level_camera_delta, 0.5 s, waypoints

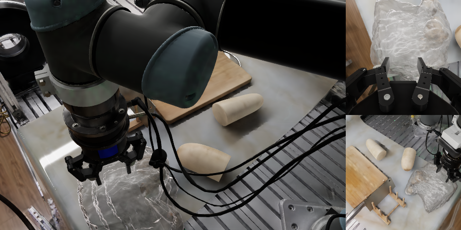R -105 540 261, -1 100 0, 91 1 42, 56. Camera 709, 2 80 60, 100 -3 0

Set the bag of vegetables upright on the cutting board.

R500566500500500500499
